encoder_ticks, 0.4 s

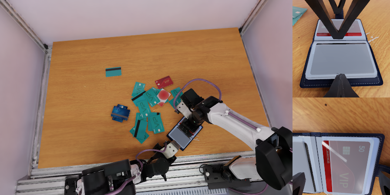R joints 28 92 52 -50 -4 -13, 220 -173 33, -4 6 -100, 66 -75 -8, 88. L joints -80 115 30 58 -27 -14, 142 -88 16, 57 -70 -42, -77 -63 1, 0. Camera 68 32 864, 34 -1 -94, -9 -100 -2
2370,3091,2643,1474,2004,1898,88,1132,3361,2385,2707,1743,1890,0

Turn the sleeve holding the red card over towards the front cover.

2367,3106,2636,1479,2001,1901,88,1138,3374,2390,2690,1756,1889,0
